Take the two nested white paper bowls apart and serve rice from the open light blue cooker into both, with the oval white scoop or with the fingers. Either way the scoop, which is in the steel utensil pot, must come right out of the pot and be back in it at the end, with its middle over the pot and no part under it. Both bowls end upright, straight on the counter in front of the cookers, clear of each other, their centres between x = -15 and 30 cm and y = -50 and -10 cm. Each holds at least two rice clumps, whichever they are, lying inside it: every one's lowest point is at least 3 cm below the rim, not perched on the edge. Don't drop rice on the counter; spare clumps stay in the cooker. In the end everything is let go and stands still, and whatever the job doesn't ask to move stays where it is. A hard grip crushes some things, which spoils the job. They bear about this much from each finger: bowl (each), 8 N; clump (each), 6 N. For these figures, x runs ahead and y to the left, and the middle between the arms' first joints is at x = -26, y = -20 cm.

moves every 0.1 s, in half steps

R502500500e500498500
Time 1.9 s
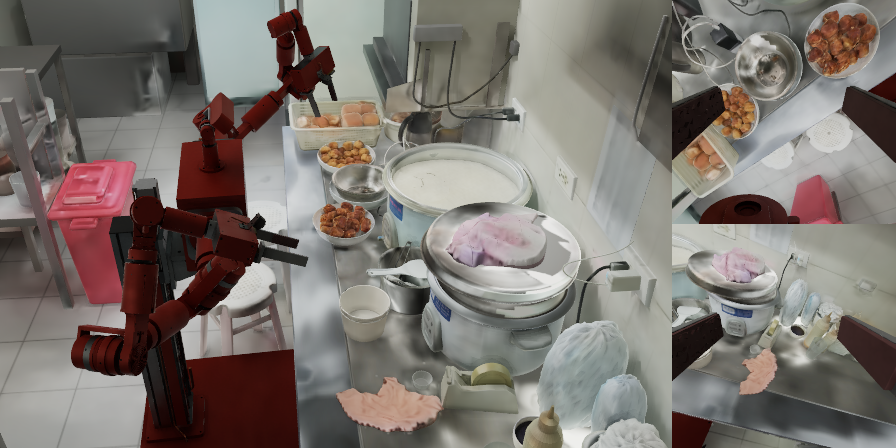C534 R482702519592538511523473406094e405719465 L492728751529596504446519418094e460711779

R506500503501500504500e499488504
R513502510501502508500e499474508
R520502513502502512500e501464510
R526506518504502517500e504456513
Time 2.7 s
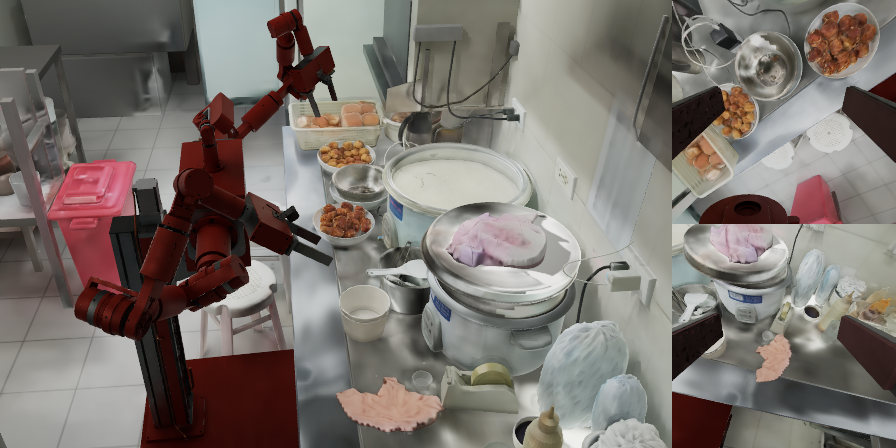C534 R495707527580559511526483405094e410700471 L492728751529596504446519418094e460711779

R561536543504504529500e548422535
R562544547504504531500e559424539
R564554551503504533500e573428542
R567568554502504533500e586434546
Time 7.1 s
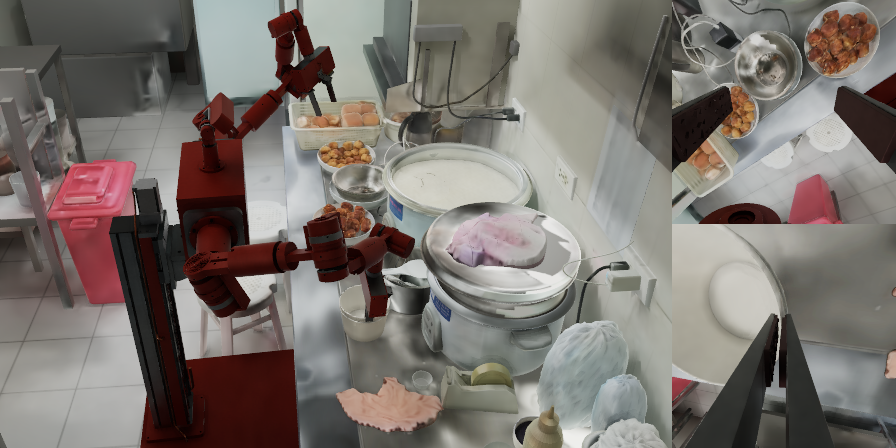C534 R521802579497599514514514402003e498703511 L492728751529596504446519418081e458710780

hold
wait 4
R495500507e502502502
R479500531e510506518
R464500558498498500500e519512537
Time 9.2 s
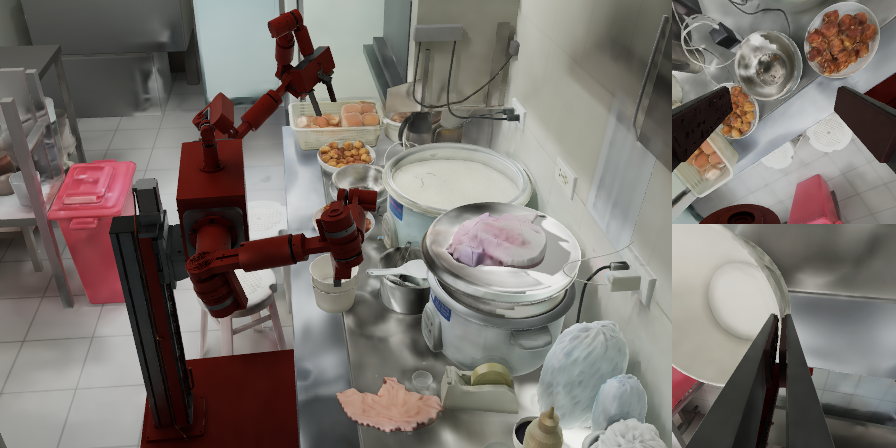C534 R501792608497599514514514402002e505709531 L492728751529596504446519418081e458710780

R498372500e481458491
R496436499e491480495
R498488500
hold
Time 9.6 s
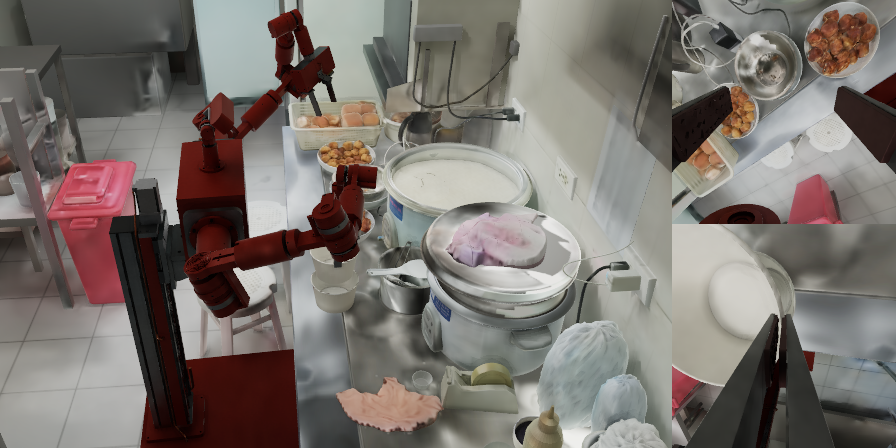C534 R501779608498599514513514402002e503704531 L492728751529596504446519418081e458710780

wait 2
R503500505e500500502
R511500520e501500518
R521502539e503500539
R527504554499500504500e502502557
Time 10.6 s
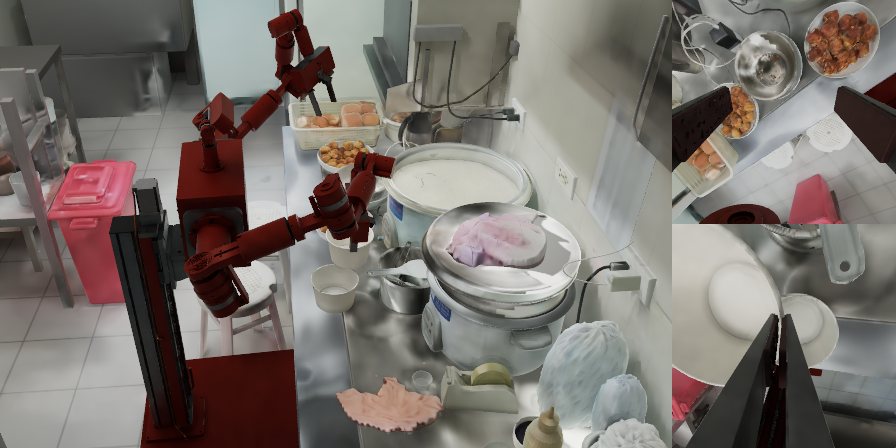C534 R513781630496599514513515402002e502705553 L492728751529596504446519418081e458710780

R528510573e482510584
R525508564500500498500e482510574
R519506553e481508562
R513504540500498498500e483508548
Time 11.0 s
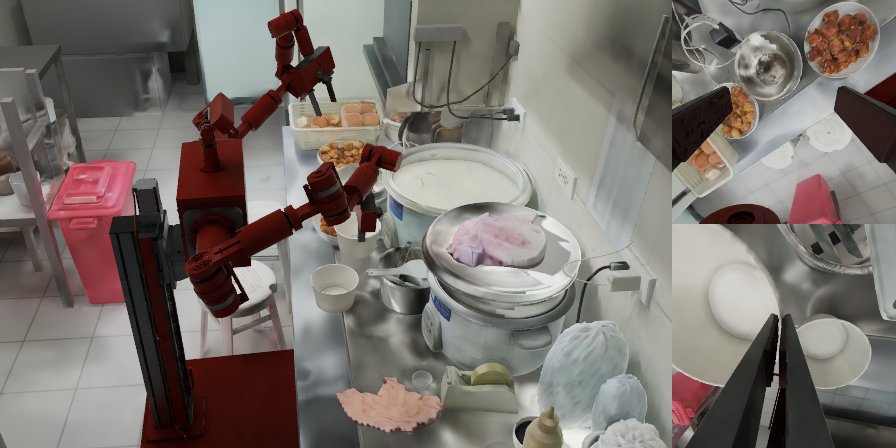C534 R518782643497599515513515402002e499707568 L492728751529596504446519418081e458710780

R507502523e490504527
R501502510e497502510
hold
hold
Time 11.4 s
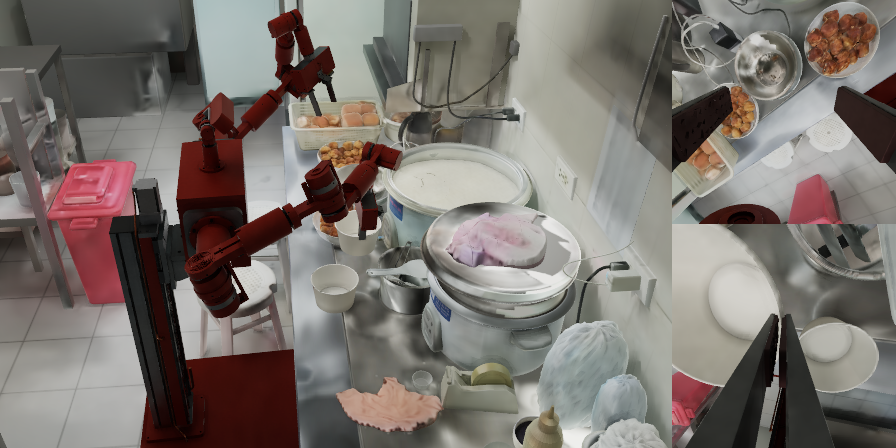C534 R518782645497599515513515402002e498709571 L492728751529596504446519418081e458710780

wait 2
R504544501e511520495
R504628501e527560492
R496644499e527570492
R494572497e513536496
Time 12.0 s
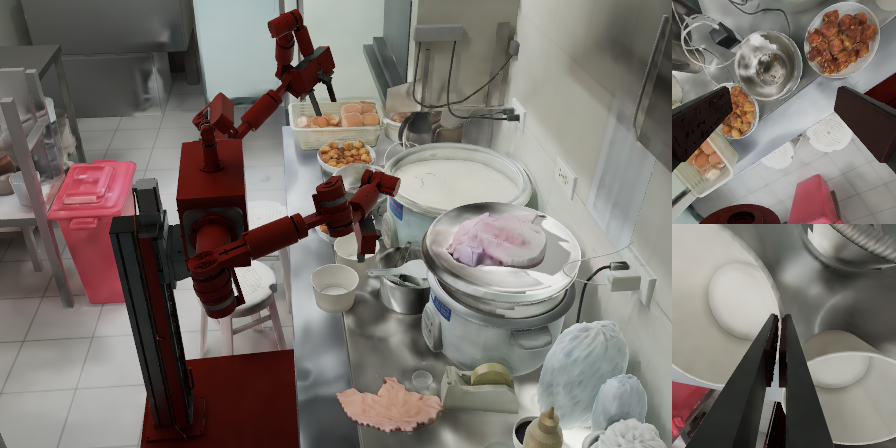C534 R518804645497599514515514402002e502718570 L492728751529596504446519418081e458710780

R498514498
hold
hold
hold
R500500500500500498539
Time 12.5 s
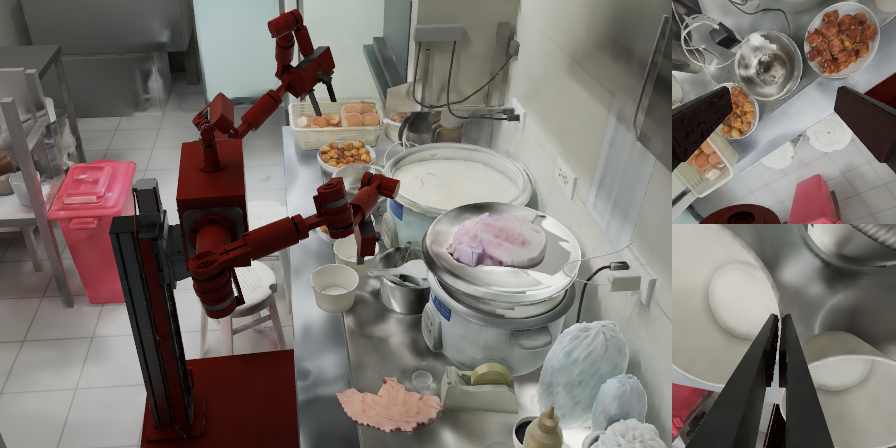C534 R518805645497599514514515402010e502719570 L492728751529596504446519418081e458710780

R500500500500500500539
R500500500500500500523
hold
hold
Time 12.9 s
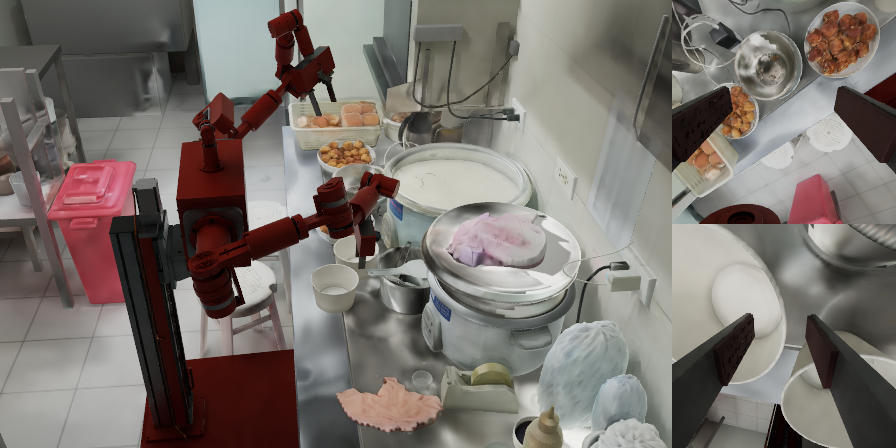C534 R518805645497599514514515402041e502718570 L492728751529596504446519418081e458710780

hold
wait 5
R503494496e501494496
R504476488501498494500e501478482
R503454476502494486500e501458462
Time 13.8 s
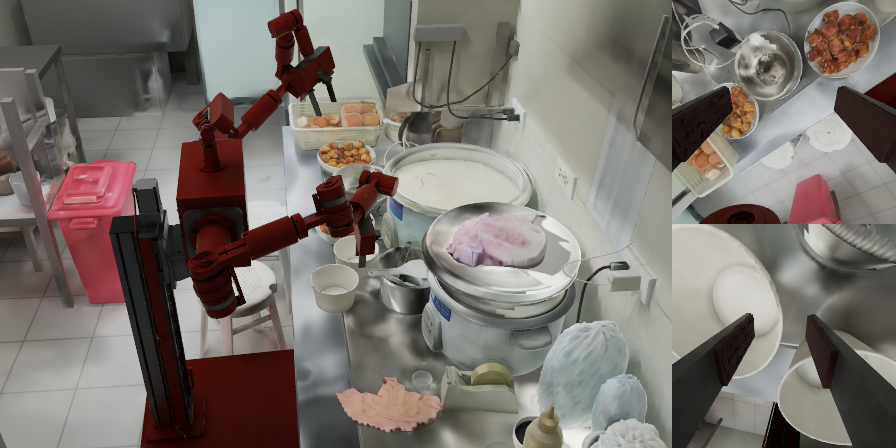C534 R518801643500599515516515402041e502715567 L492728751529596504446519418081e458710780

R503438466502492482500e499444447
R502426458503492478500e495436437
R496422453505490477500e487432432
R490426454505490478500e481434431
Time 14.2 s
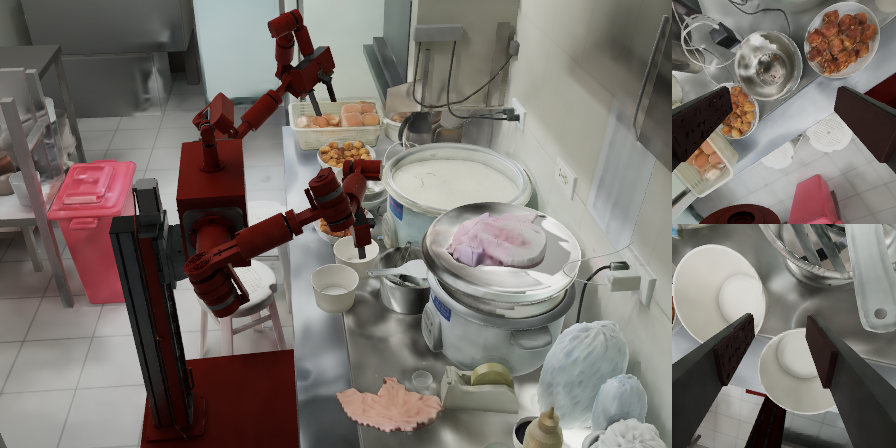C534 R517786634514597518526514404041e500702554 L492728751529596504446519418081e458710780

R488436458505490480500e478444440
R489452466504492484500e480458453
R493470479501496490500e488476472
R499488494e495492491
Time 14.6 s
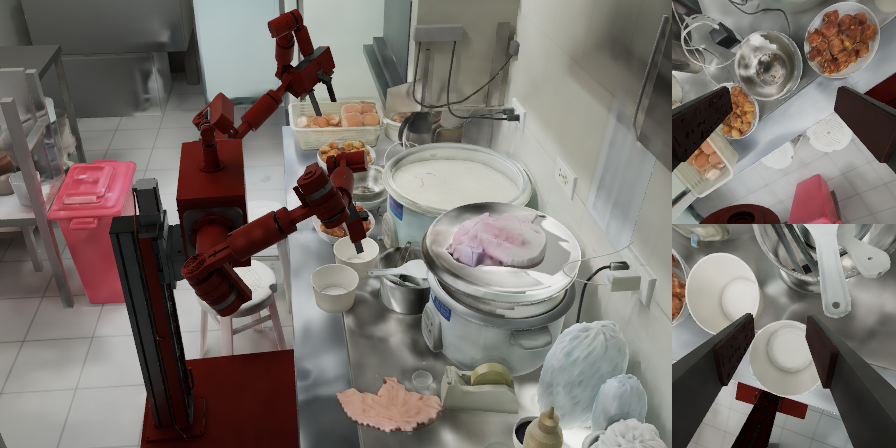C534 R515778628523595521532513406041e497694545 L492728751529596504446519418081e458710780

hold
hold
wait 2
R518502488501496494500e500498484
R556512463502484482500e503500452
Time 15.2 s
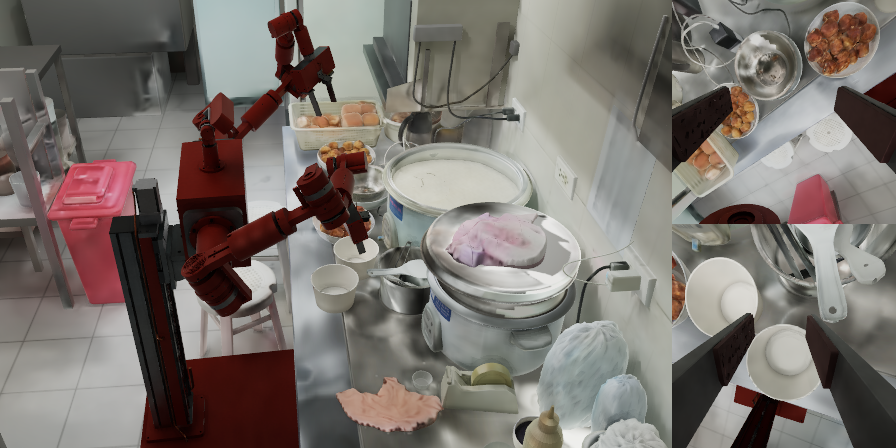C534 R518778626526594523535513407041e497694542 L492728751529596504446519418081e458710780

R590522434500472472500e503502420
R597526415498468467500e499506403
R576526418496470473500e494508410
R544518446496480483500e494506441
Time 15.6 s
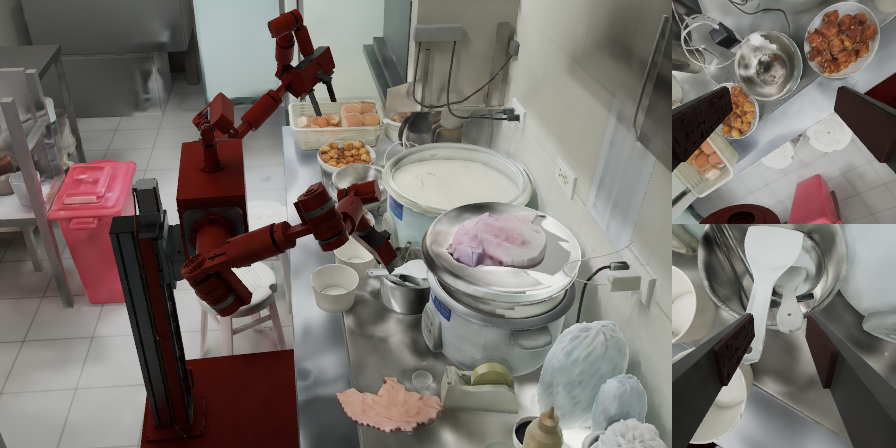C534 R535783610539588528556501417041e497695526 L492728751529596504446519418081e458710780

R515506476499492494500e495502475
R501500496
hold
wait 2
R511520506e509512509
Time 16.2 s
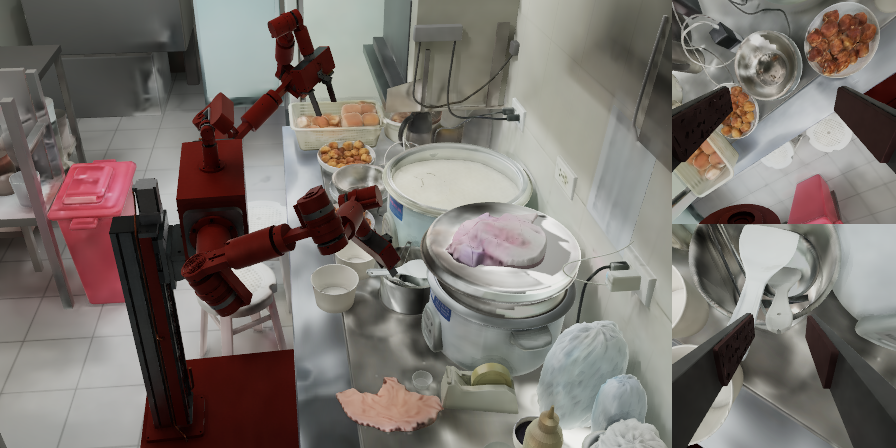C534 R537784609540587529558500419041e497696524 L492728751529596504446519418081e458710780

R530558518e527534526
R529568520e528540530
R513534510e514520514
R500506502
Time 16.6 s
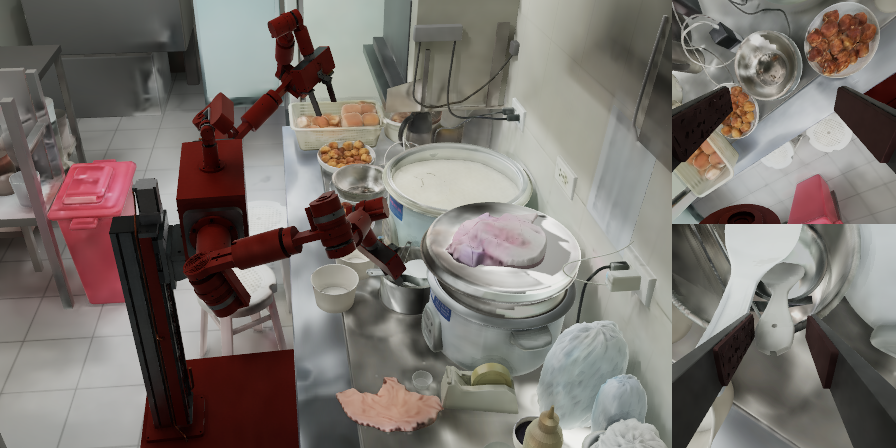C534 R541794611539587529559500419041e501701528 L492728751529596504446519418081e458710780

hold
hold
hold
R500500500500500500478
R500500500500500500478
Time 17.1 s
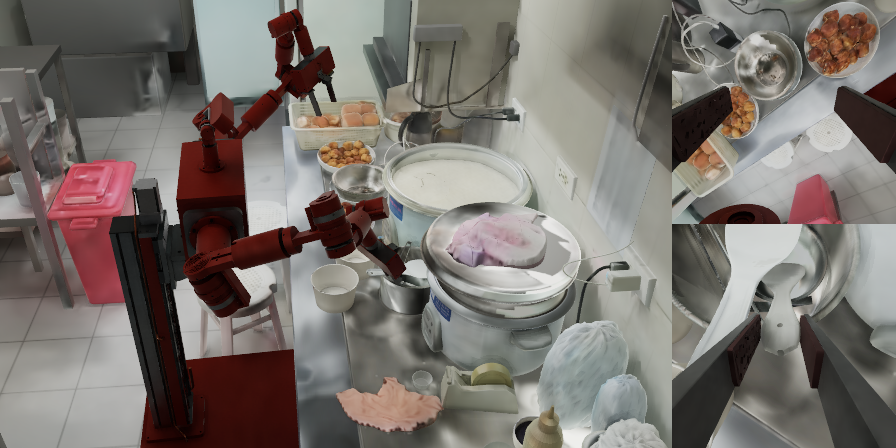C534 R541794611539587529559500419030e501701527 L492728751529596504446519418081e458710780

R500500500500500500490
R500500500500500500490
R500500500500500500490
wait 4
R491484491496498497490e493490491
R469438463488490488490e472462472
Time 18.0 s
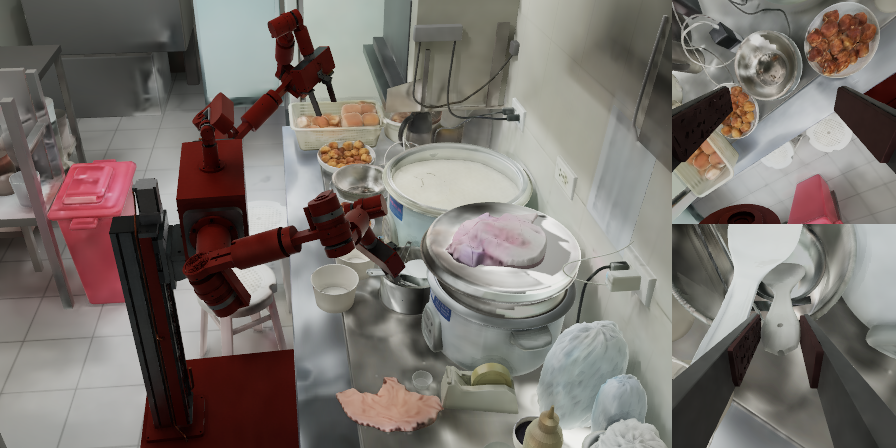C534 R539790609541587527560497420030e499698526 L492728751529596504446519418081e458710780

R445390430477482479490e445434448
R433362402468480469490e424424435
R433362388465482461490e414430434
R448384398469486461490e423448441
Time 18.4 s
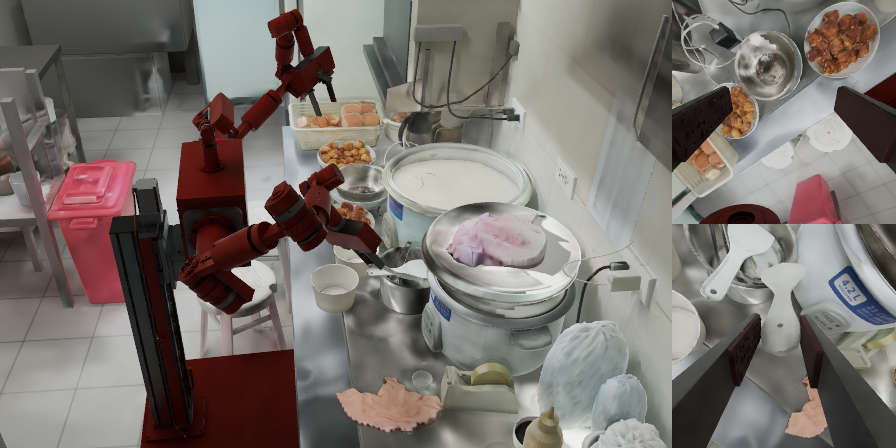C534 R525763589558580514566464434030e485685514 L492728751529596504446519418081e458710780

R471426431479492475490e449470463
R491470475493498491490e480488485
R499494496
hold
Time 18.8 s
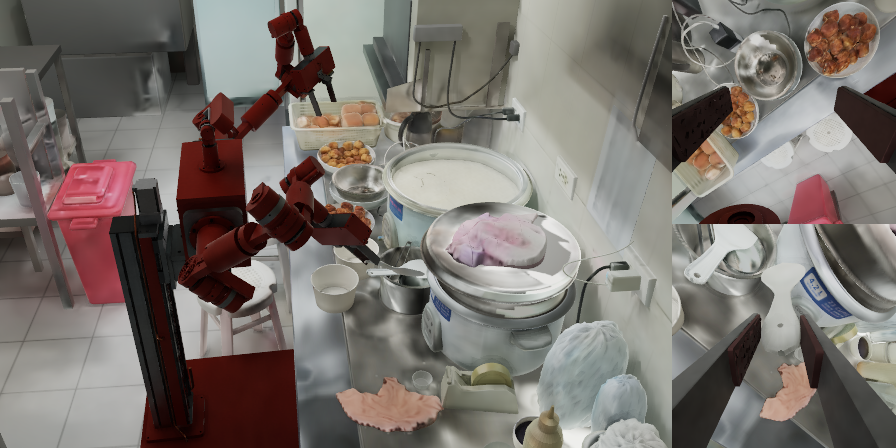C534 R523756583564576511564455438030e480682510 L492728751529596504446519418081e458710780

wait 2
R506516515503500505490e511506508
R525554554516506518490e539522528
R546598593530512534490e567544552
R561628610535518539490e580564564
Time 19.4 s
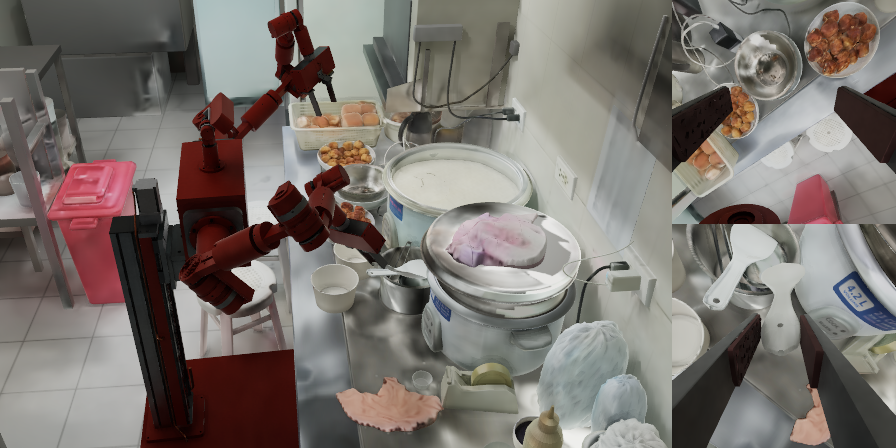C534 R530771597551584520566477428030e489688517 L492728751529596504446519418081e458710780

R568638602534522533490e579574568
R560626579527518524490e563570557
R536582547516510514490e537548538
R512536516505504507490e514520514
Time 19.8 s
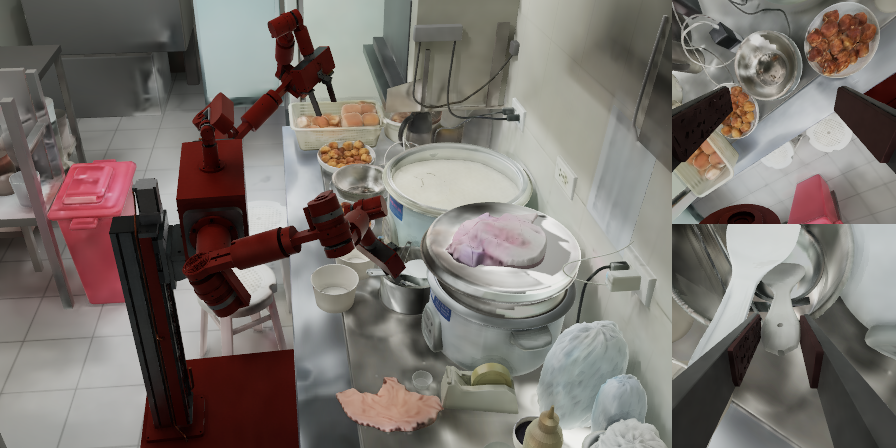C534 R541793611540587529559500419030e500700527 L492728751529596504446519418081e458710780

R501508504
hold
hold
hold
R500500500500500500514
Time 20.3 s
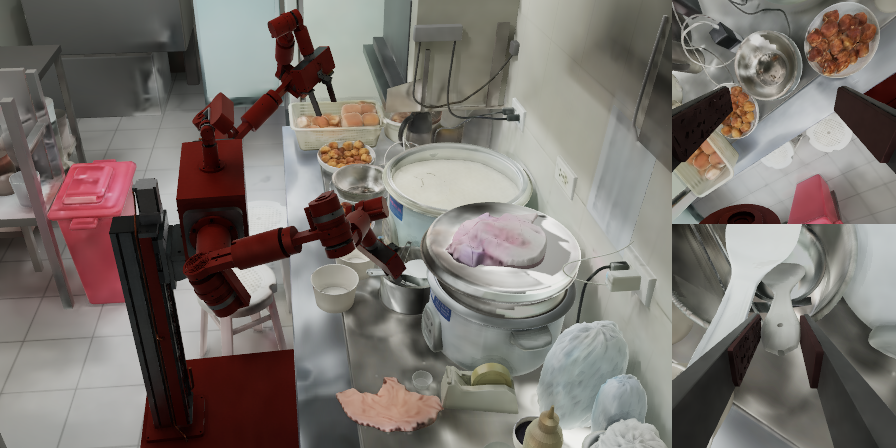C534 R541793611540587529559500419034e501700527 L492728751529596504446519418081e458710780

R500500500500500500512
hold
hold
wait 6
R491466481e489488476
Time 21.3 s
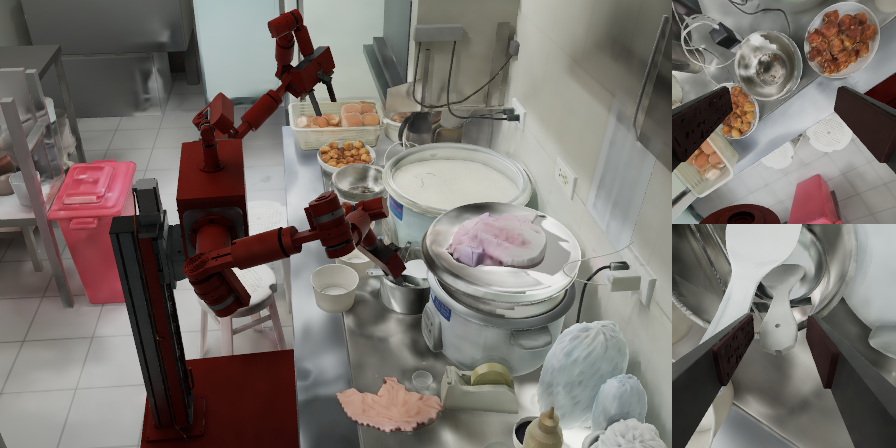C534 R540792611540587529559500419042e499699525 L492728751529596504446519418081e458710780

R462394438500502502500e461468418
R436346406e436462380
R445374420500500498500e441476401
R479442465e472492454
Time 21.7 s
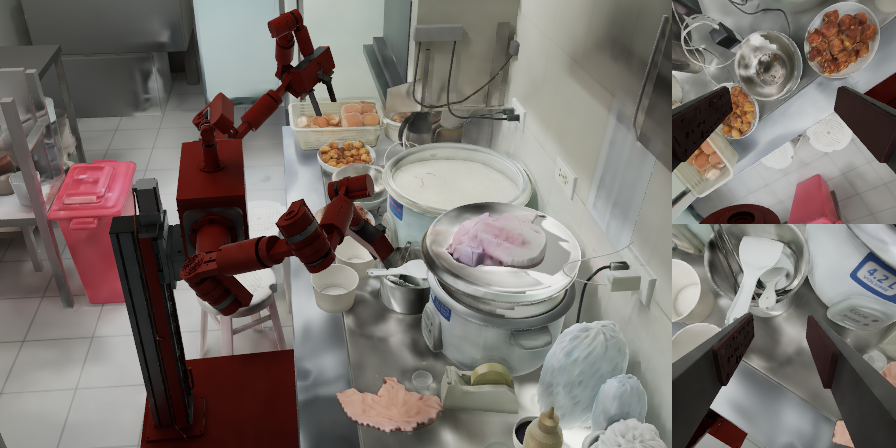C534 R530767596540587529558500419042e490694508 L492728751529596504446519418081e458710780

R497490494
hold
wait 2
L507500493498498500500e505500497
L528504470492496503500e514498484
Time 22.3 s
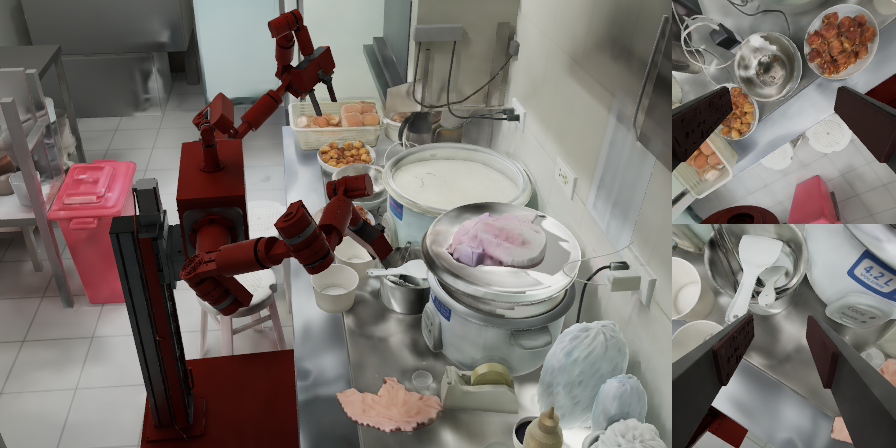C534 R530767595540587529558500419042e489694507 L494728749529596502447518417081e459710779

L554510443485490506500e526498469
L580516420481484507500e539498453
L604526405479480507500e547502440
L621536398479474505500e550506428
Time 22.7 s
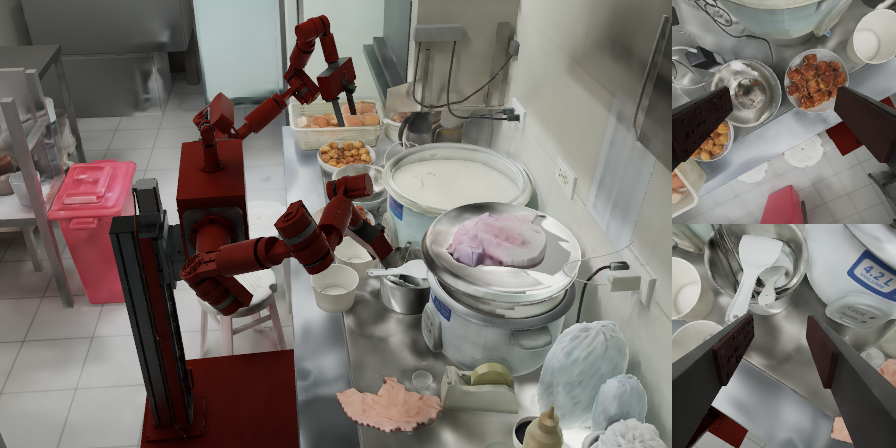C534 R530767595540587529558500419042e489694507 L513732731525596491458502409081e467710768

L638550396479468503500e552510416
L647564403484464500500e551516408
L647572418492462497500e546518401
L643574433497464492500e538522398
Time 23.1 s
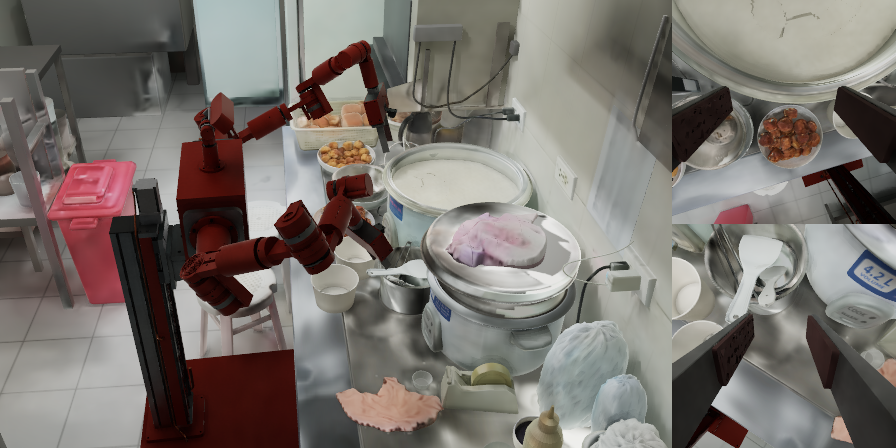C534 R530767595540587529558500419042e489694507 L545745712529595489485493401081e477713749

L632572450502468486500e532526403
L616568466506472485500e523528410
L598556479508474483500e515526419
L574540488508480485500e509524437
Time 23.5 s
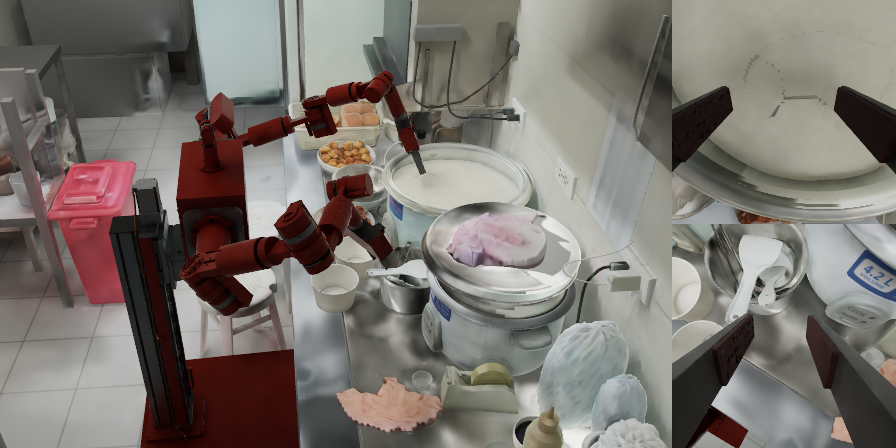C534 R530767595540587529558500419042e489694507 L568758706541591500506497400081e482718731

L551528493506488489500e505518450
L529514494505494493500e502512474
L510506497e501504490
hold
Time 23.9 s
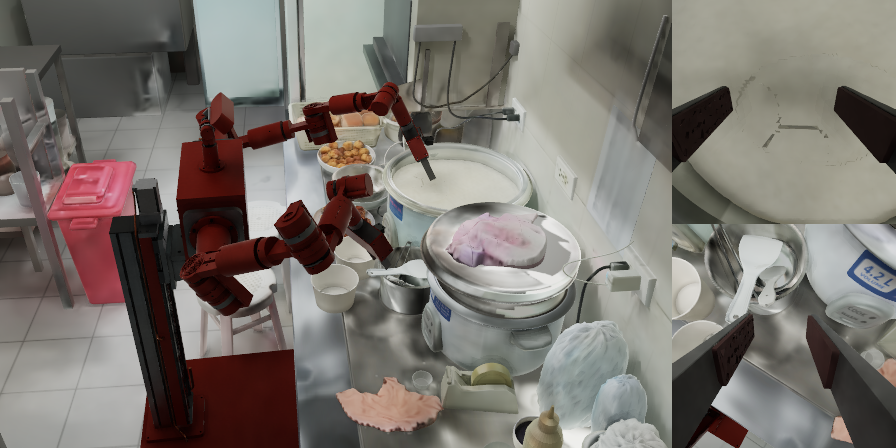C534 R530767595540587529558500419042e489694507 L574762706545589505510500401081e483720725

hold
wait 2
L500506502e502506514
L499518506e504514527
L499520506e504518529
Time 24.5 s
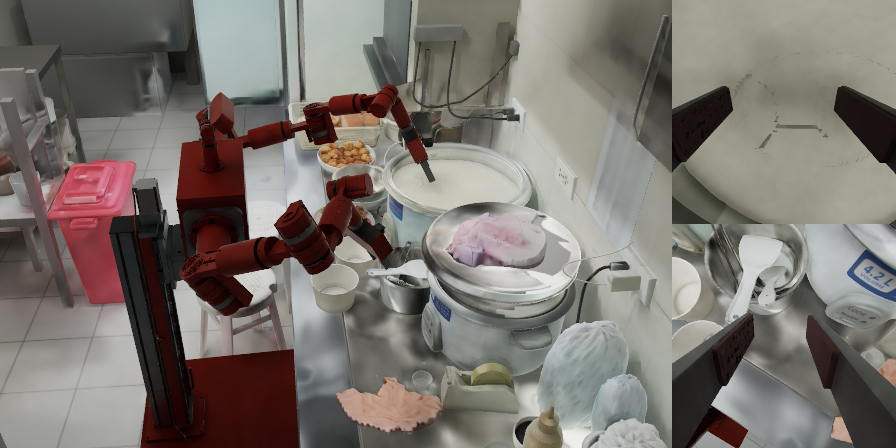C534 R530767595540587529558500419042e489694507 L574764705545589505510500400081e483721726

L499510504e502510516
hold
hold
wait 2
L499512508e501510520
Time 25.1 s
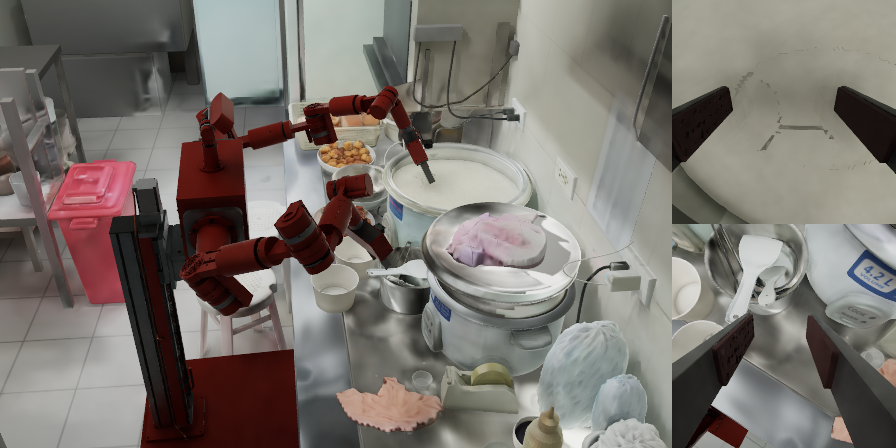C534 R530767595540587529558500419042e489694507 L574765706545589505510500400081e483723728

L499536522e504528545
L497540522e502532545
L498522514e501516524
L499504504
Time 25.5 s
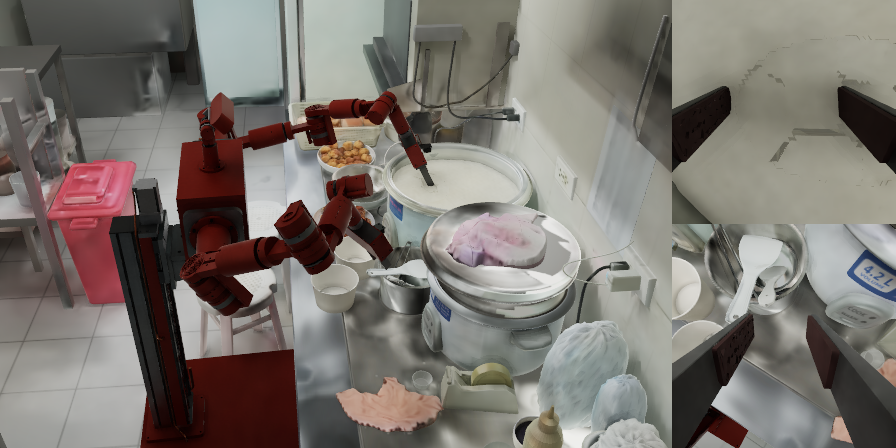C534 R530767595540587529558500419042e489694507 L574770709546589504510500400081e483726734

hold
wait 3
L500484500e499490494
L500452500e497468477
L500444502e495464475
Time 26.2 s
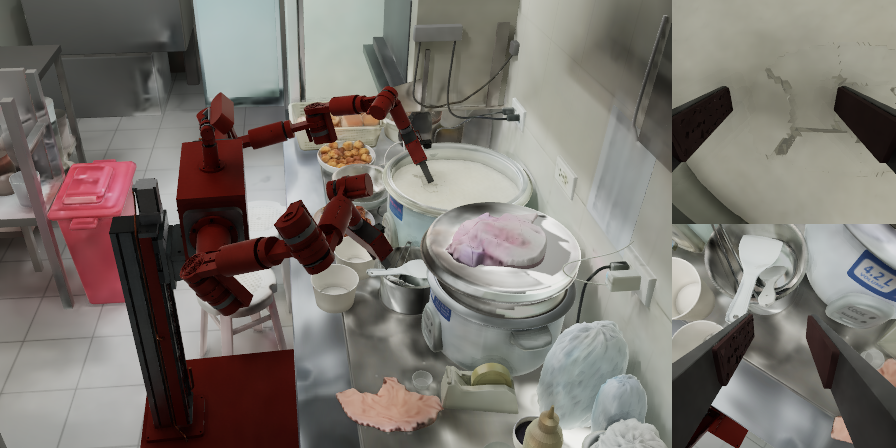C534 R530767595540587529558500419042e489694507 L574765710545589505510500401081e483723732

L500470498e497482490
L500494500
hold
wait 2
L501506490500500498500e501506506
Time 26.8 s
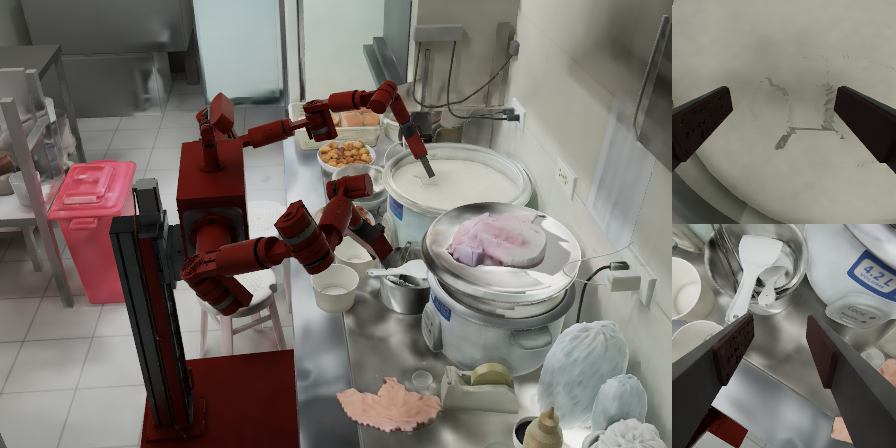C534 R530767595540587529558500419042e489694507 L574762709546589505510500401081e483721731

L500518474501502496500e502516512
L498520471501502496500e504520515
L500510488e501510508
hold
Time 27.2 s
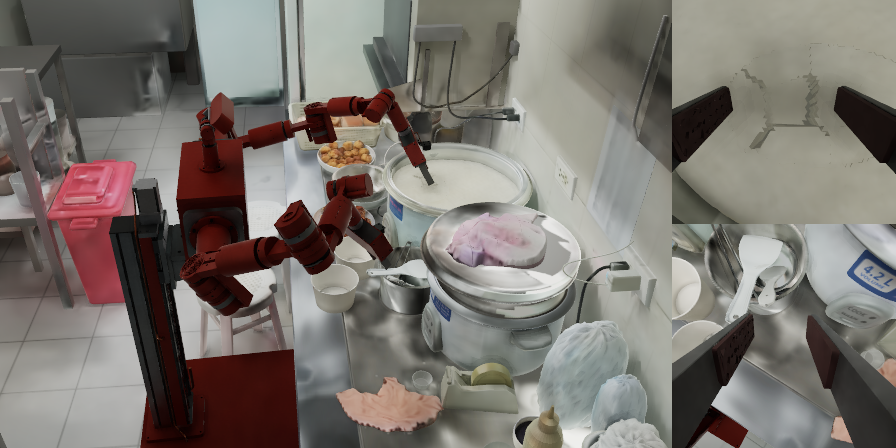C534 R530767595540587529558500419042e489694507 L573765704547588505508501400081e483723732

hold
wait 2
L501510510e500508516
L502532529500498500500e501524536
L502536531e501528538
